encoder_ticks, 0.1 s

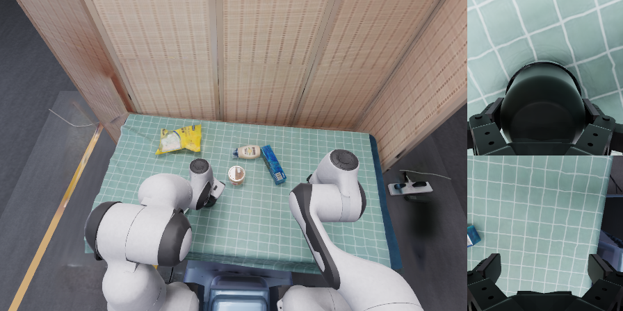R joints 1 -41 0 -154 -1 113 45, 329 -246 298, -1 -1 -100, -100 -2 1, 85. L joints -7 11 -5 -149 3 160 57, 429 154 42, 0 0 -100, -89 46 0, 69. Camera 30 31 1176, 48 0 -88, 2 -100 1
2054,1585,2052,299,2041,3330,2558,85,1968,2173,1990,353,2087,3867,2698,69

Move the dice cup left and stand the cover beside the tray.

2054,1585,2052,299,2041,3330,2558,85,1968,2176,1990,359,2088,3865,2697,29
